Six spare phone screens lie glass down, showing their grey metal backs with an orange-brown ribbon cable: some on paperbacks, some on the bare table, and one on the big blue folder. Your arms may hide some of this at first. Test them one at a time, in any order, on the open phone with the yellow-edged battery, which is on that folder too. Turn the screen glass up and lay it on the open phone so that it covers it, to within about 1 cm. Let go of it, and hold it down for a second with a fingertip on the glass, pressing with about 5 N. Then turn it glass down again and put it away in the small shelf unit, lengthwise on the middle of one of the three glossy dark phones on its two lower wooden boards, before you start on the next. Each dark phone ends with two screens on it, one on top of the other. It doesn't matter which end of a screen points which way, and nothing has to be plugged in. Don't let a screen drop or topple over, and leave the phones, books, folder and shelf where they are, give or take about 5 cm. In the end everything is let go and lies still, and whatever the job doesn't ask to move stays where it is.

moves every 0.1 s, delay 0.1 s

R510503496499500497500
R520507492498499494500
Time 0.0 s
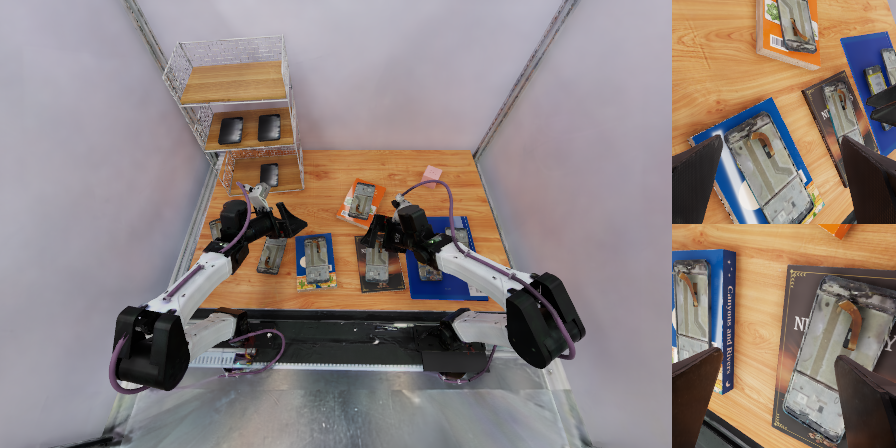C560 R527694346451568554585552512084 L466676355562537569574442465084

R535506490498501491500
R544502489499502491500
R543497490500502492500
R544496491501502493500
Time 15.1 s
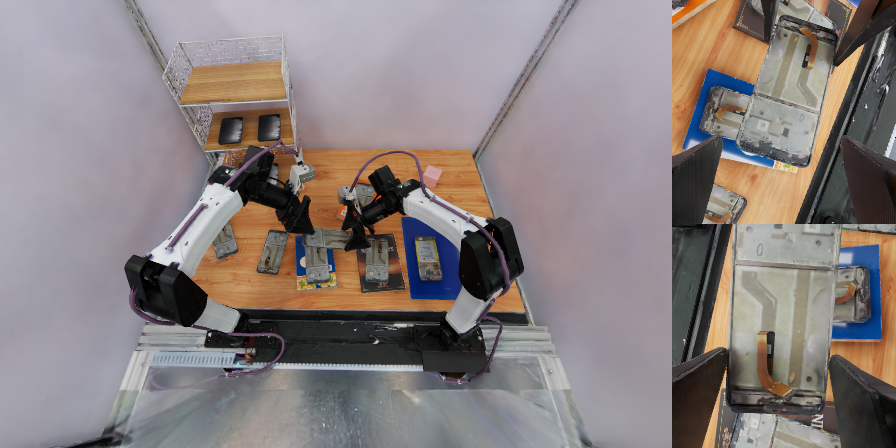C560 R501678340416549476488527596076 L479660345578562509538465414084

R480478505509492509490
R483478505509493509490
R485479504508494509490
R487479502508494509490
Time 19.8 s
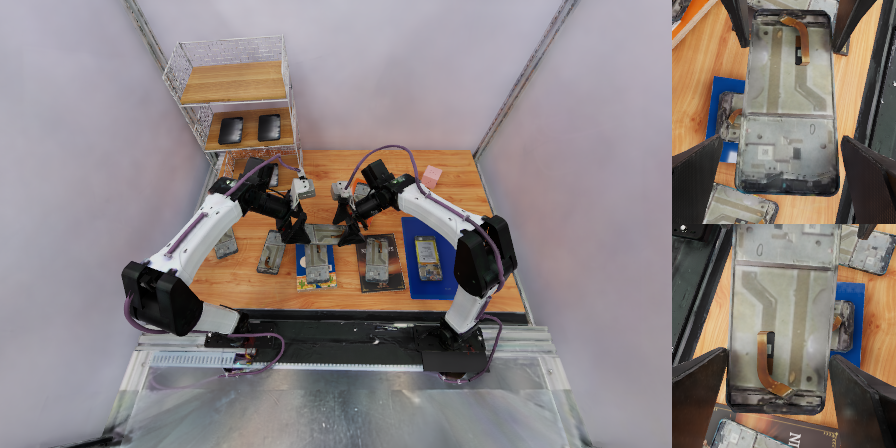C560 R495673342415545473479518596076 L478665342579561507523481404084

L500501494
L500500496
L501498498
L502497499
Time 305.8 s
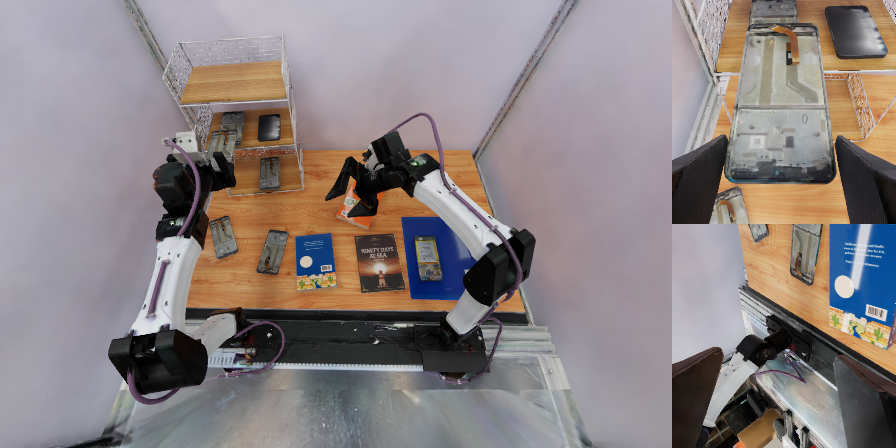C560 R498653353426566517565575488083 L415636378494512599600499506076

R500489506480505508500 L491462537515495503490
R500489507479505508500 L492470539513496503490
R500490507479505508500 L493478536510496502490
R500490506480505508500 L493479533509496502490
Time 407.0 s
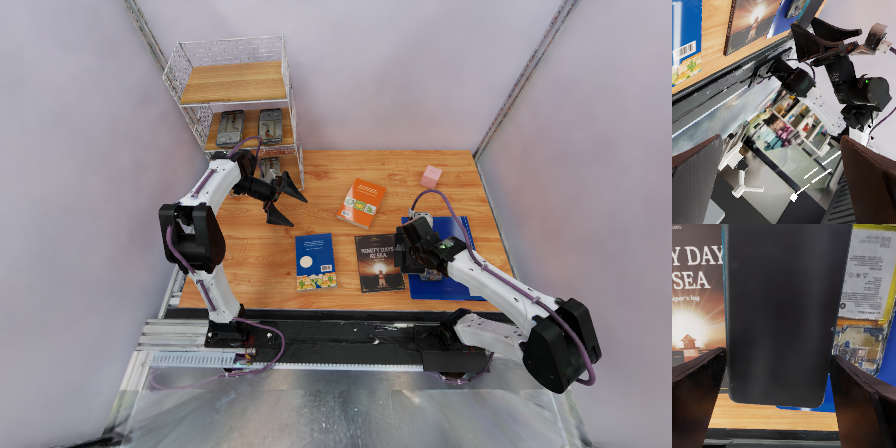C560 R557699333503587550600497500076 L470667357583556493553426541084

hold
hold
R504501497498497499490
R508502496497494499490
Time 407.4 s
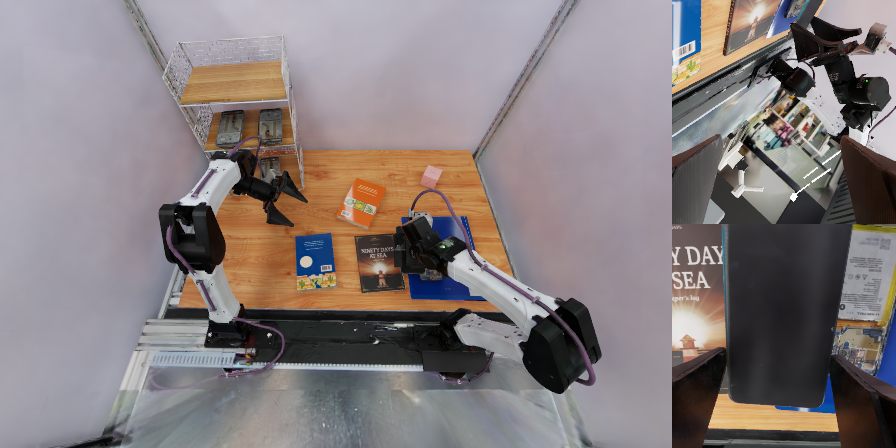C560 R557699333502587550600497501076 L470667357583556493553426541084

R520502494497493499490
R531501493498493500490
R537498496501497501490
R538496500504500502490
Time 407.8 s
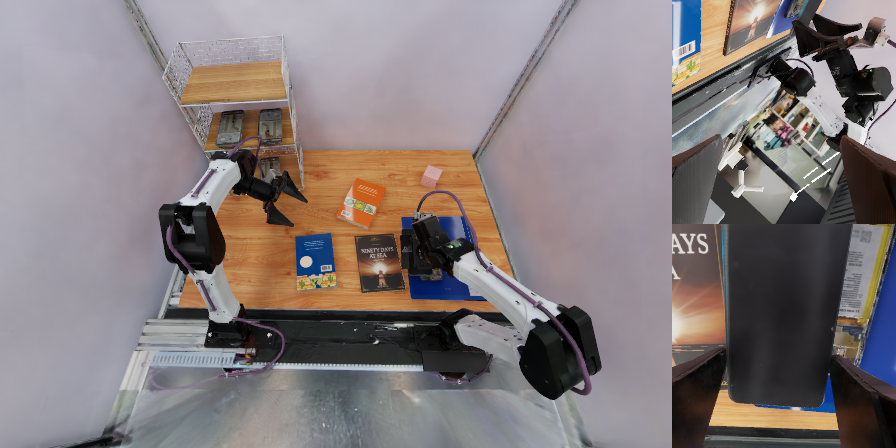C560 R564701332503588548600496502076 L470667357583556493553426541084

R523497501503499501490
R513503502503499501490
R506506505504499501490
R503513505503500502490
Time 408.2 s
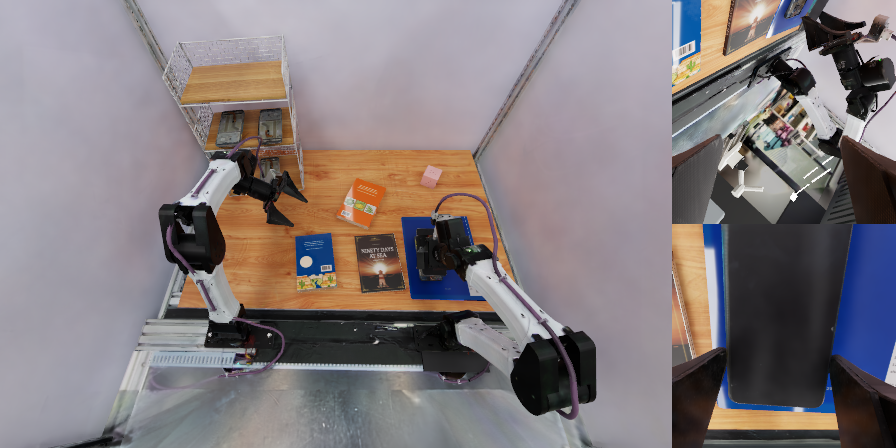C560 R574701332504587549600496499076 L470667357583556493553426541084

R503514504503500502490
R499510505503499502490
R497508505503499501490
R497506505
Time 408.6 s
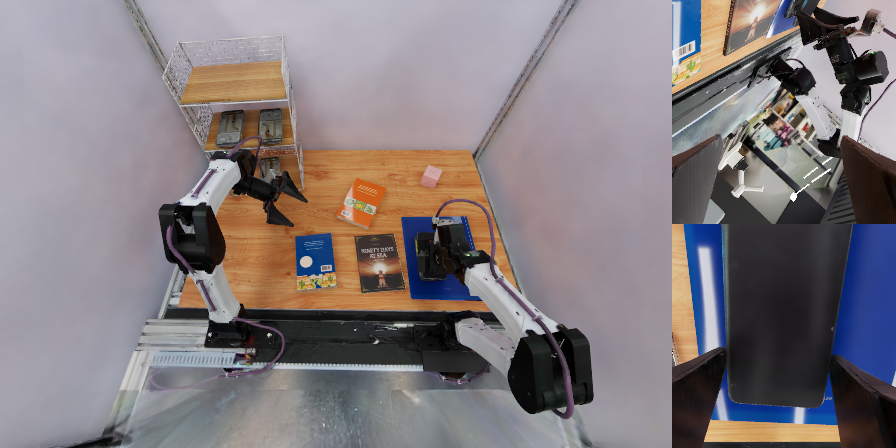C560 R575706331504587549600496498076 L470667357583556493553426541084

R497507504502499501490
R497505503
R497504503
R498504502501500501490
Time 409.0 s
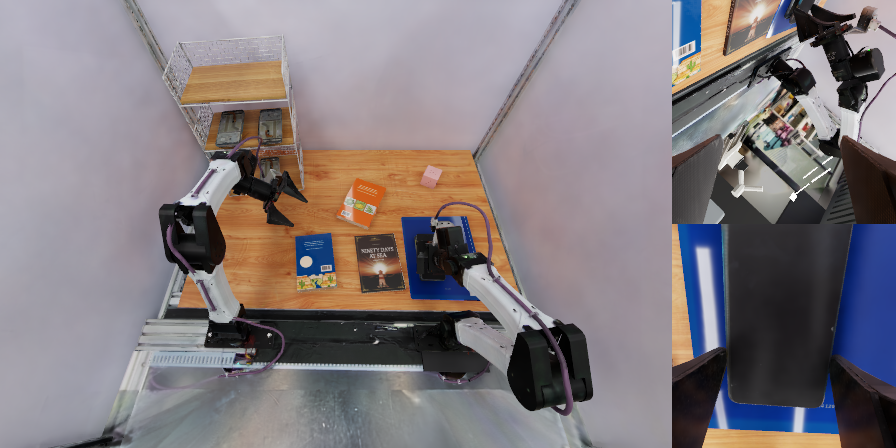C560 R575709331504587549600496498076 L470667357583555493553426541084

R498504502
R498504500500500501490
R498503500
R498501501
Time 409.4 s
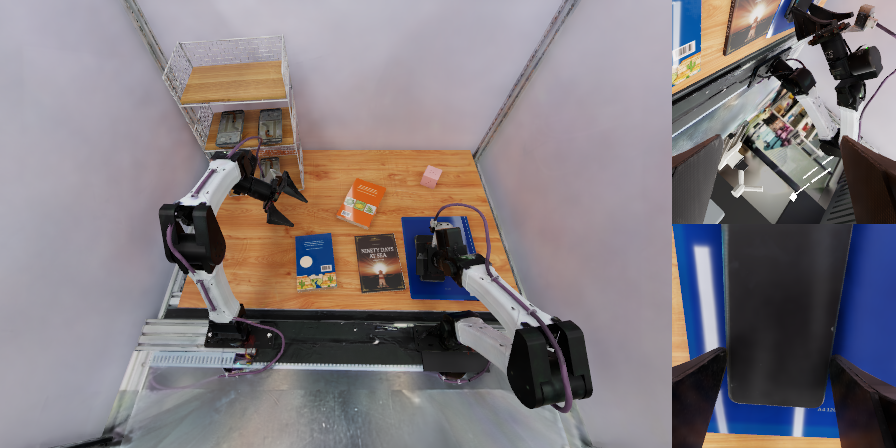C560 R576711331504587549600496498076 L470667357583555493553426541084

R498500501
R498499502
R498499502
R498499502
R497499502
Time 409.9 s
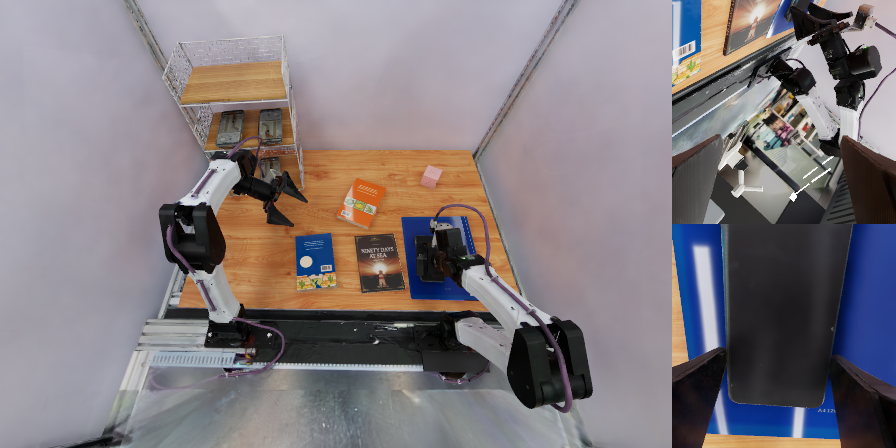C560 R576711331504587549600496498076 L470667357583555493553426541084

R498499501
R498499501
R498499501
hold
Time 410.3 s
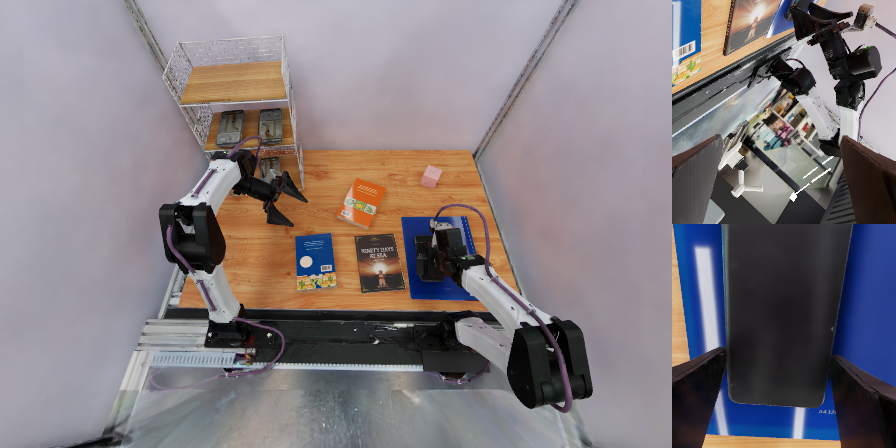C560 R575711331504587549600496498076 L470667357583555493553426541084

hold
R499499500499500500514
R499499500499500500509
R499499500499500500508
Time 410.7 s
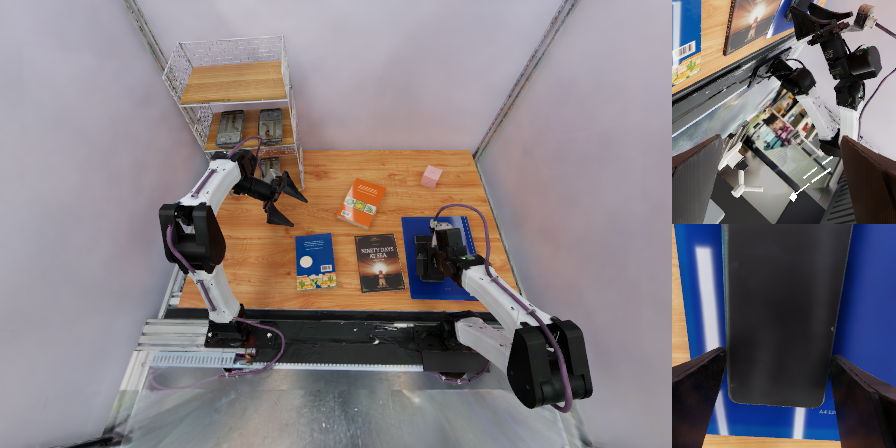C560 R575711331504587549600497499079 L470667357583555493553426541084

hold
R499491501
R499484502501500500500
R498474502
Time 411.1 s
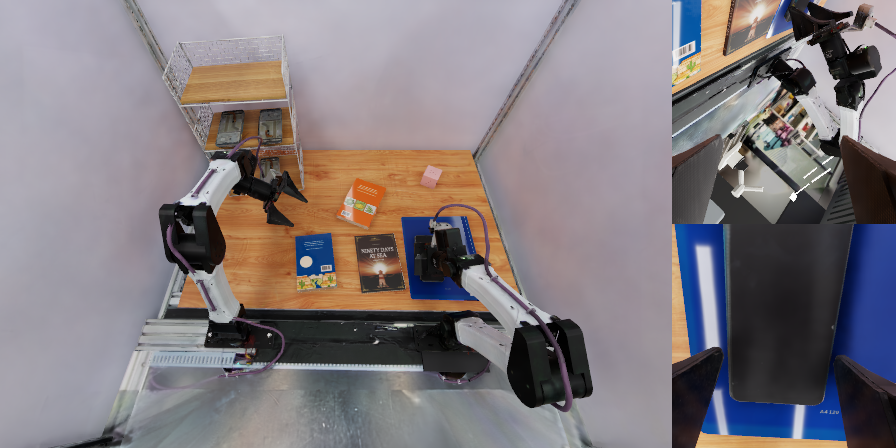C560 R575711331503587549600497499083 L470667357583555493553426541084

R498467501501501500500
R493470505501502500500
R490476508501503499500
R482491513500503498500
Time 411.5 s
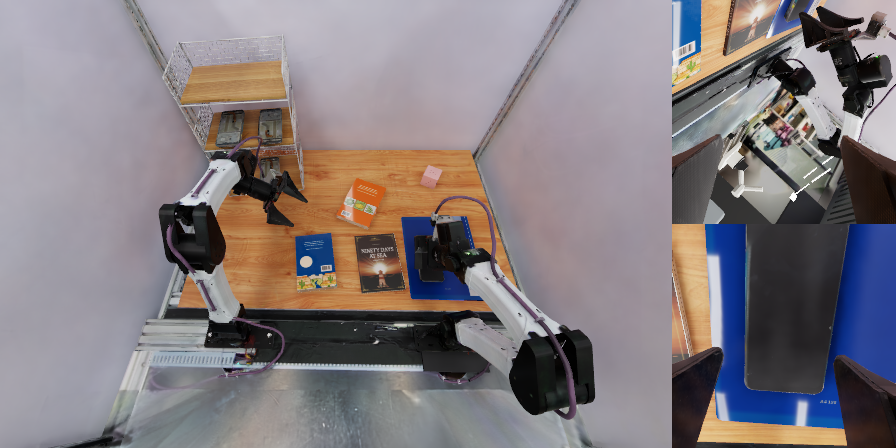C560 R573703333502586552600498499083 L470667357583555493553426541084

R480501516499504497500
R484504516500504497500
R488505516502504498500
R492503517504503499500
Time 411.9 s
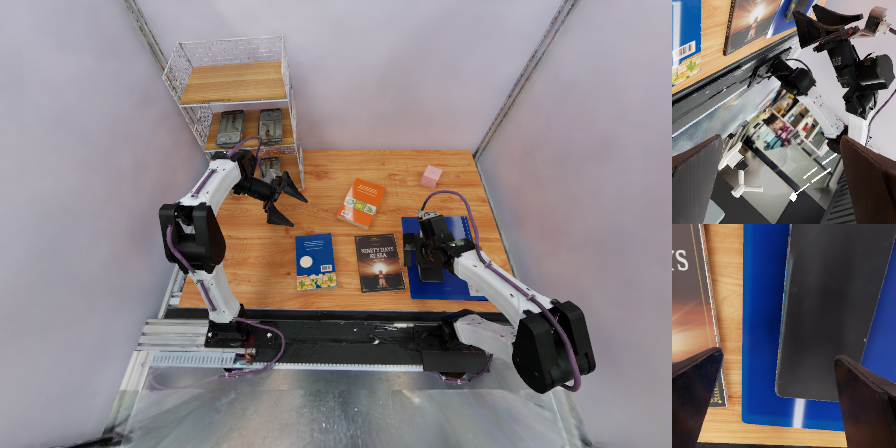C560 R565704336502588548600497502083 L470667357583555493553426541084

R495500515505503499500
R499503511504502498500
R502503508503502498500
R505506505502502498500
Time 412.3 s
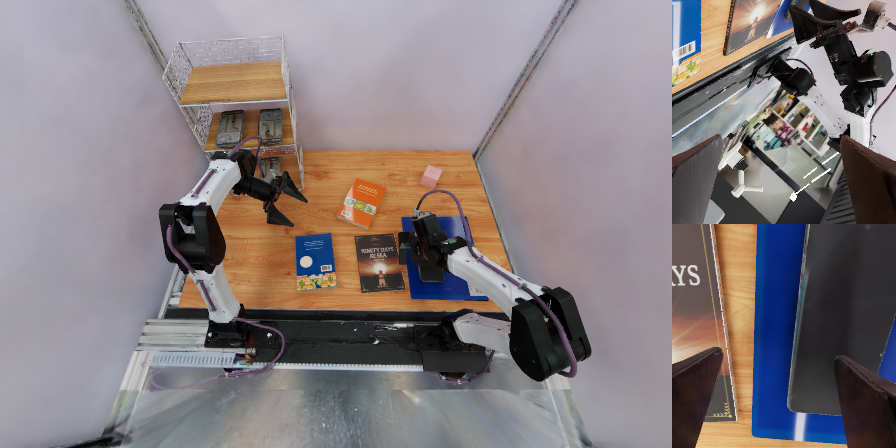C560 R563706338501587549600498501083 L470667357583555493553426541084

R506509501501502497500
R507510498500502497500
R509512494498502497500
R509513492497502496500
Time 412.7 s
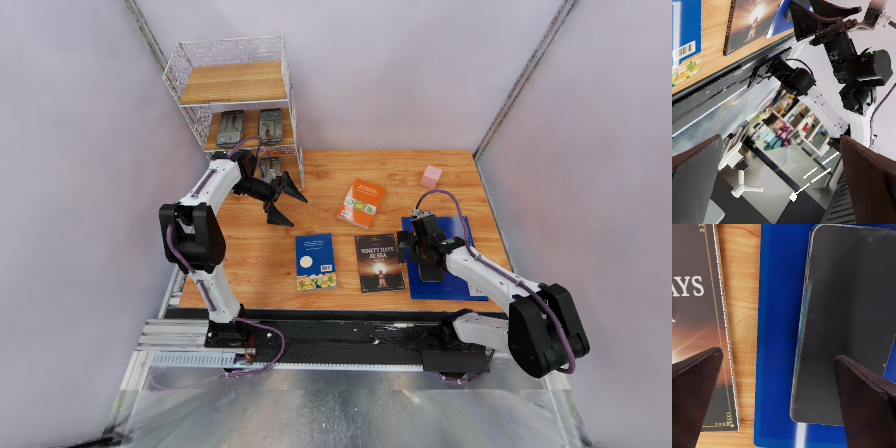C560 R562707340501587550600498501083 L470667357583555493553426541084

R509511493497502496500
R509509494498502497500
R508507494498502497500
R508507495499502497500
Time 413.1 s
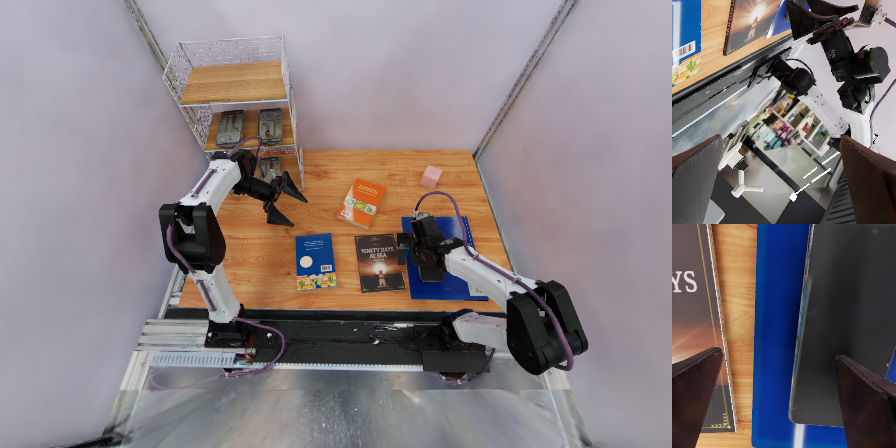C560 R562709339501587548600498501083 L470667357583555493553426541084

R508506495499502497500
R508506495499502497500
R508505495499502497500
R508505496499502497500
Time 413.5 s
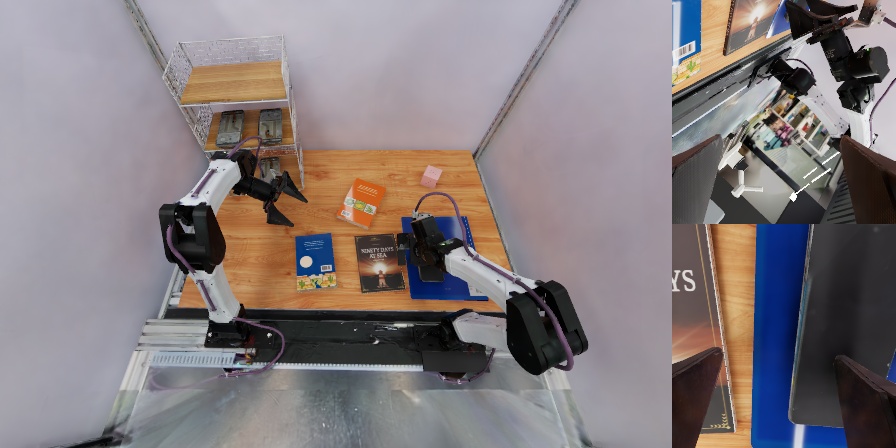C560 R562709338502588548600498501083 L470667357583555493553426541084

R507504496499502497500
R506502498
R505502498
R503502498
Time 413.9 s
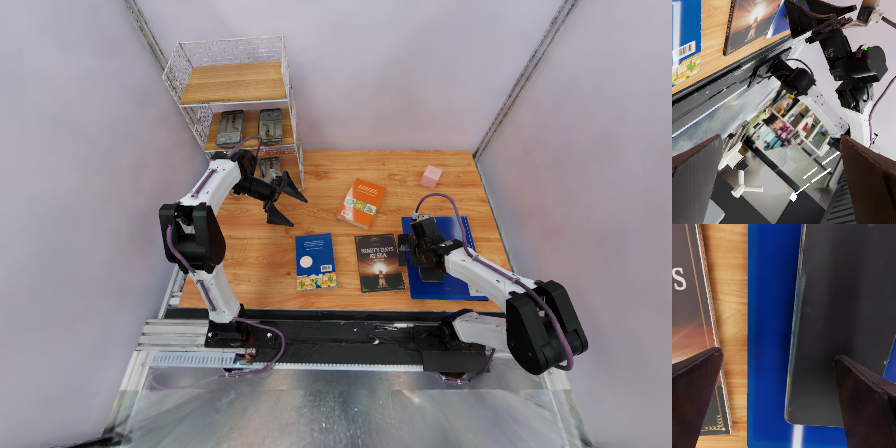C560 R564710338504587548600496500083 L470667357583555493553426541084

R502502497
R501502497
R501502497
R501502497
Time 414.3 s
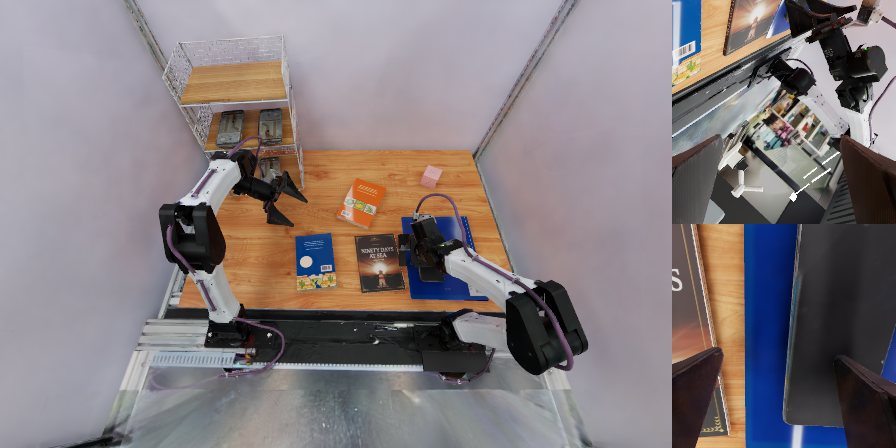C560 R564710338504587549600495500083 L470667357583555493553426541084

R501501497
R501501497
R501502497
R500501497
R500501498
R501501498
R501501498
R501501498
R500501498
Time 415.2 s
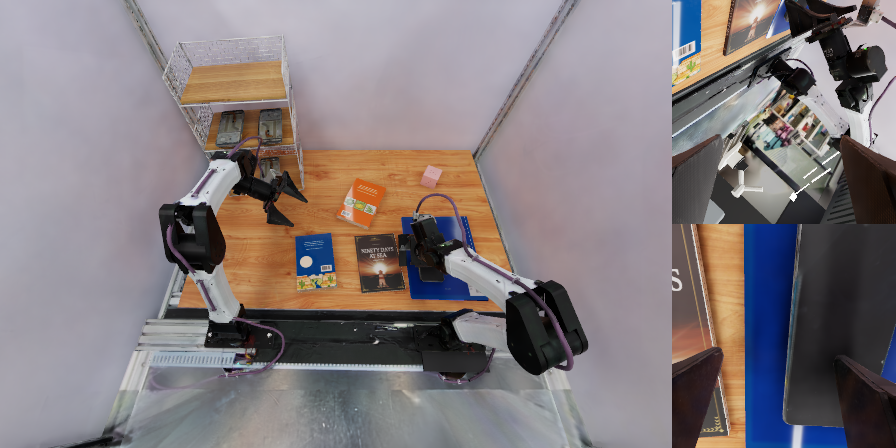C560 R564710338504587549600495500083 L470667357583555493553426541084

R500501498
R500501498
R500501498
R500501498
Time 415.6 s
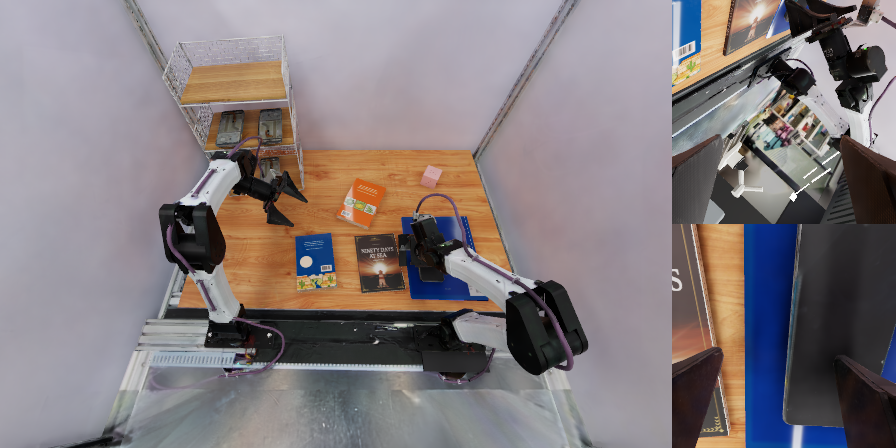C560 R564710338504587549600495500083 L470667357583555493553426541084

R500501498
R501501498
R501501498
R499494505502500500500
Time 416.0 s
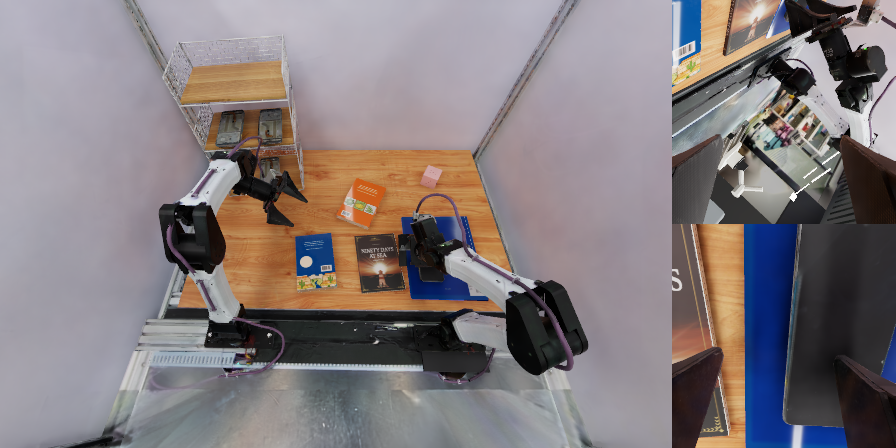C560 R564710338504587549600495500083 L470667357583555493553426541084

R497486513506500501500
R497478518508499501500
R497471522510499501500
R497463520509499500500
R497455520509498500500
R499452516509495497500
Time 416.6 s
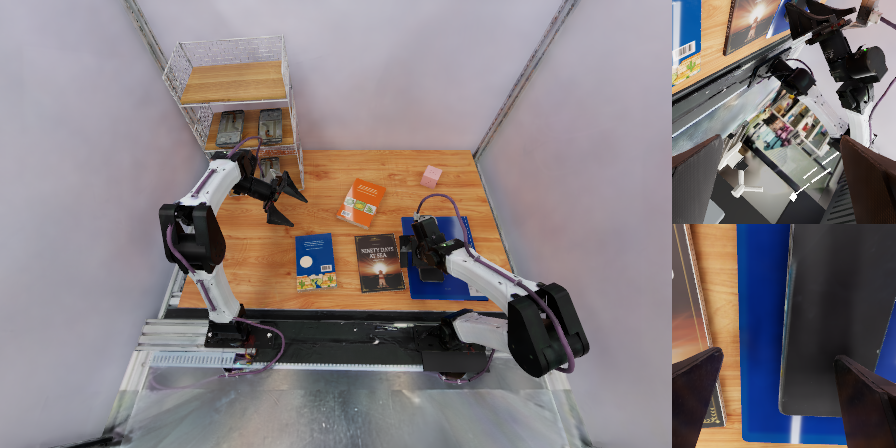C560 R565709336506589546600494499083 L470667357583555493553426541084

R503454509508493493500
R506468499505489490500
R507478495503488489500
R504484496503487490500
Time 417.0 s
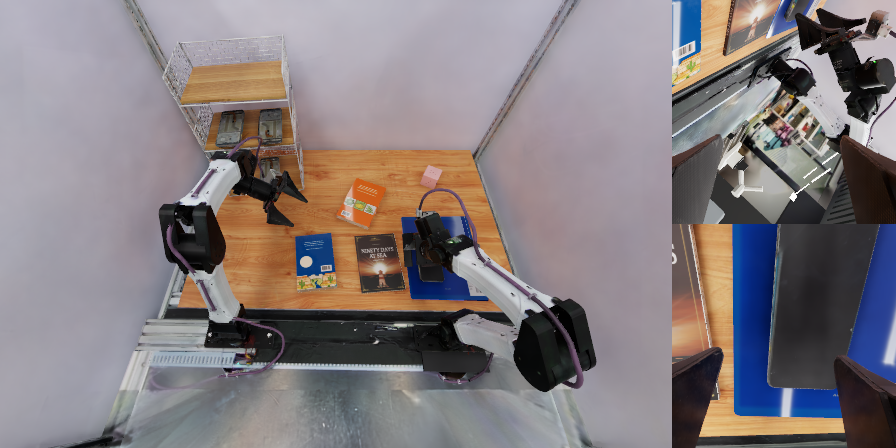C560 R567702334509588546599488503083 L470667357583555493553426541084

R502487501504489492500
R503491507506492495500
R505495510507494498500
R505497513508495500500
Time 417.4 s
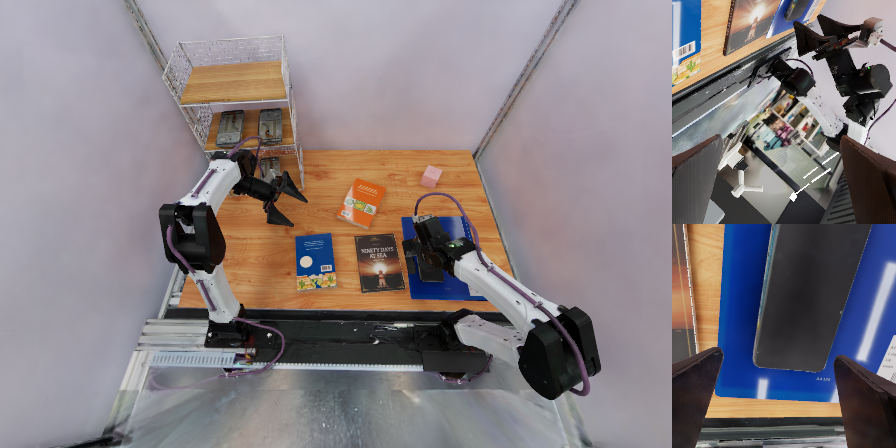C560 R569701330512589543597481512083 L470667357583555493553426541084

R503494517509496501500
R500492520510497502500
R497492520510497503500
R497493518509498503500
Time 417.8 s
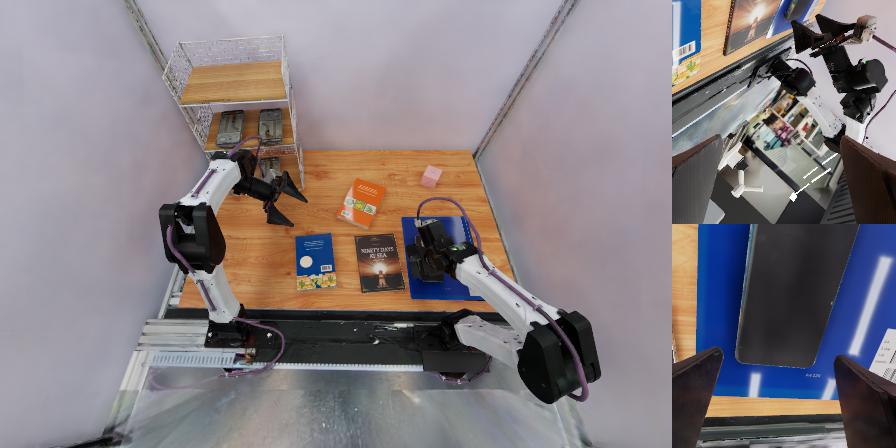C560 R573704328514590542597478513083 L470667357583555493553426541084

R495492518509498503500
R493490520509498503500
R492489521510497504500
R492489521510497504500
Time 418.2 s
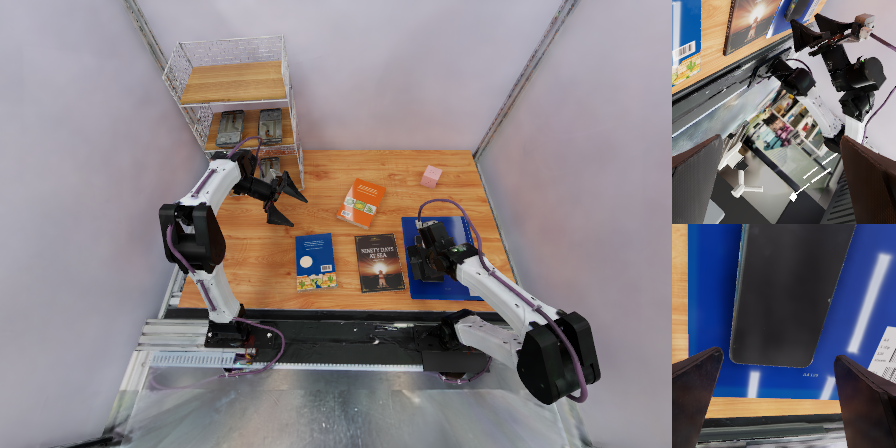C560 R574705327515590541597478513083 L470667357583555493553426541084

R492489521510497503500
R491488521510497504500
R491489519509497504500
R493490516507498503500
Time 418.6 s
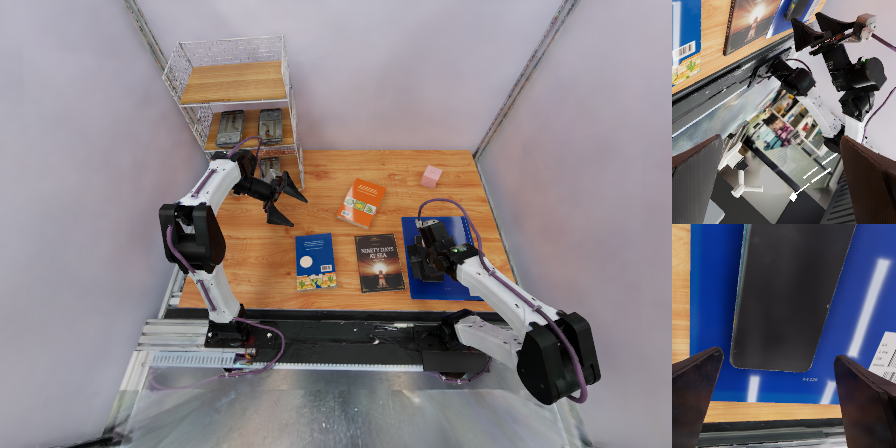C560 R573704329514589544597478513083 L470667357583555493553426541084

R494492512505499502500
R496494508503500501500
R498495506
R499496504
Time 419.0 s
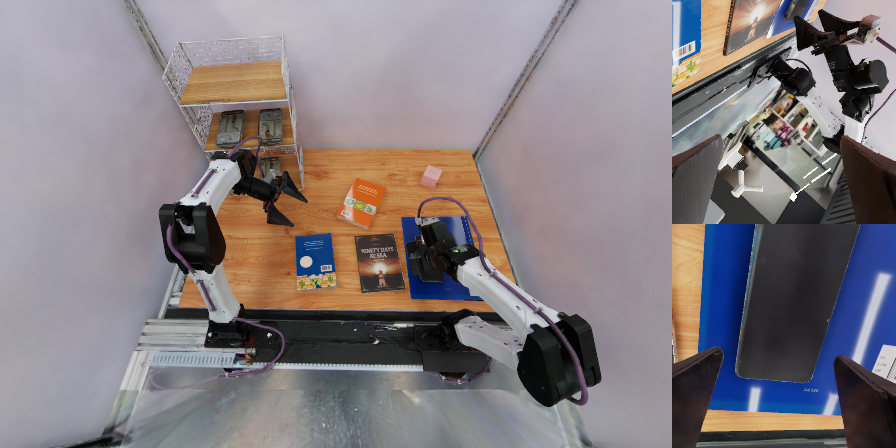C560 R572703331512587548597480514083 L470667357583555493553426541084

R499496503
R499498501
hold
R501502498
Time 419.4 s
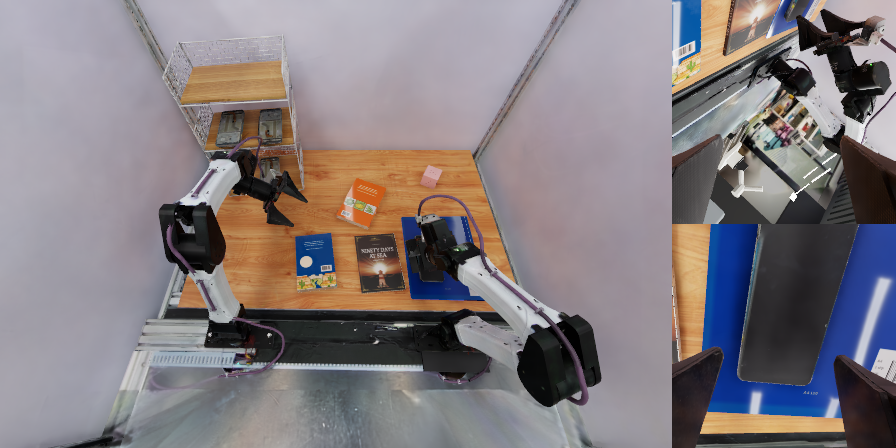C560 R572702333511586549597480513083 L470667357583555493553426541084

R501502498
R501502498
R501501498
hold
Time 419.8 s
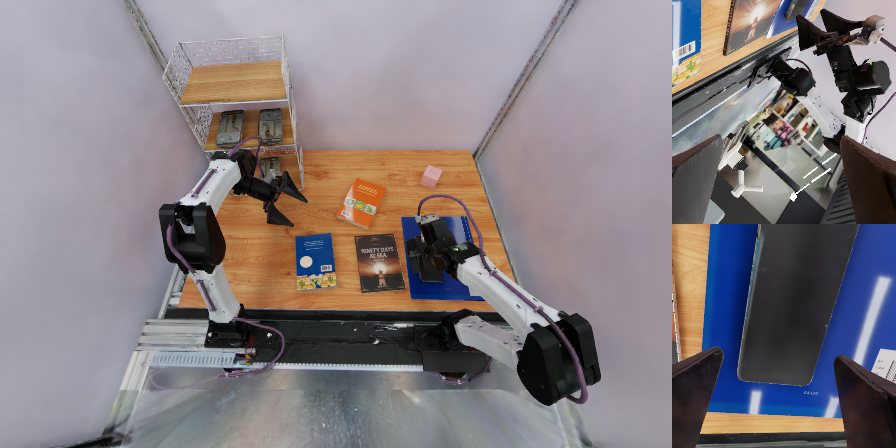C560 R572702333511587549597480513083 L470667357583555493553426541084

hold
hold
hold
hold
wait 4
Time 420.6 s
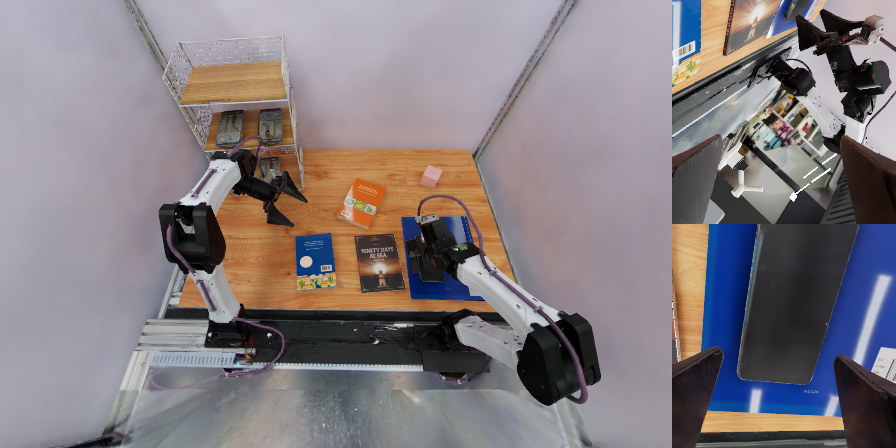C560 R572702332511587548597480513083 L470667357583555493553426541084

hold
R500503503502500501500
R499505505
R499512504502501501500
R500519502
R502523499499501500500
R503524496
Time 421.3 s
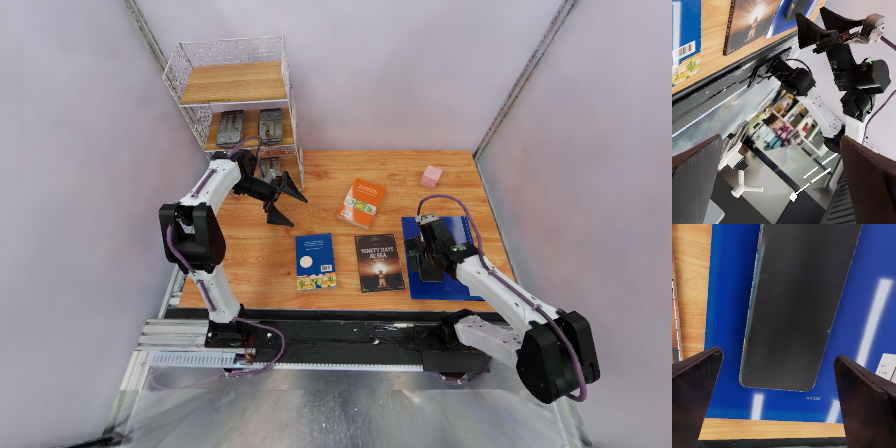C560 R571703333511586550597480512083 L470667357583555493553426541084

R504518498
R506514498
R506512497500501502500
R505511496499502504500
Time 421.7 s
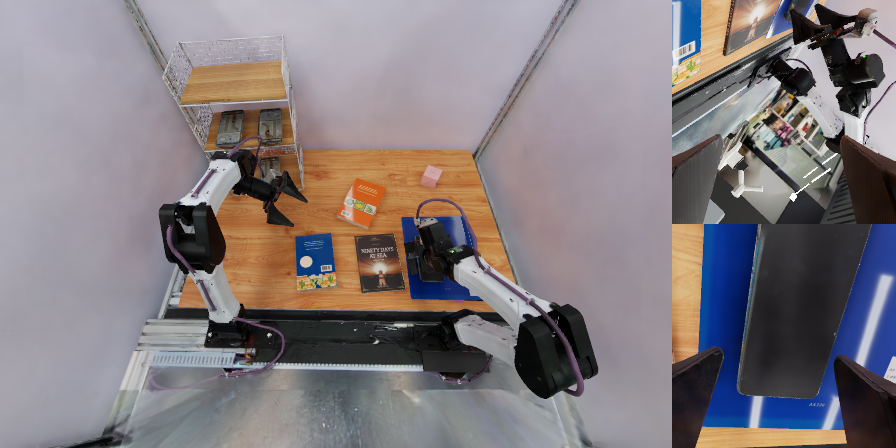C560 R572707333512587548597480512083 L470667357583555493553426541084

R503511495500504509500
R501511494500506512500
R501511493501508513500
R501510493501508513500
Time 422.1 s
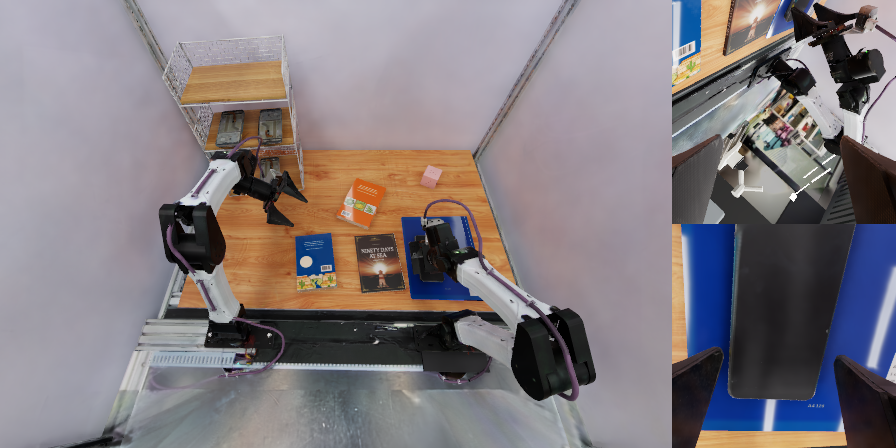C560 R575708332511587548599485505083 L470667357583555493553426541084

R499509494501506510500
R498509495500503507500
R496508497500501505500
R495507497500499504500
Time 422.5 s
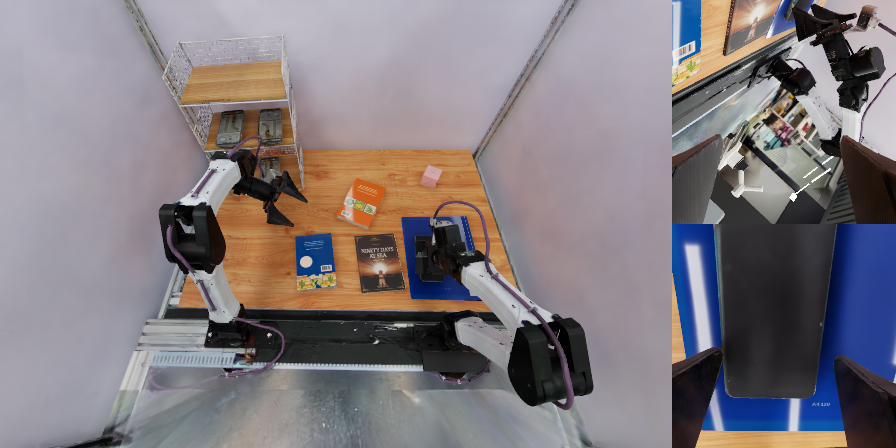C560 R576709331508588548600492497083 L470667357583555493553426541084

R497507497500499503500
R497508496500499503500
R498506497
R498503499
